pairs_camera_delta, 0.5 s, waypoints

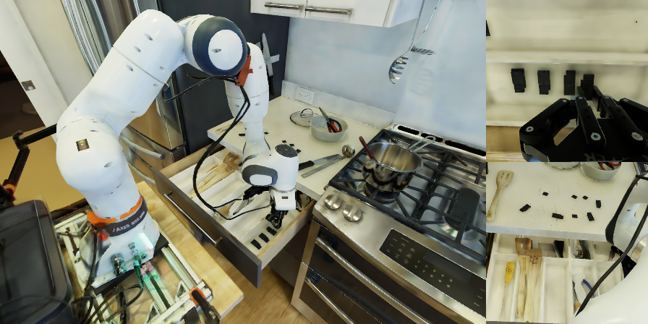R 134 239 923, 1 80 59, 70 -43 57, 18. Camera 638, -1 -79 -62

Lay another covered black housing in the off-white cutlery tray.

position x=+10 y=+5 z=+19 rotation rx=+1.6 ry=-0.1 rz=+0.1 grip=-18
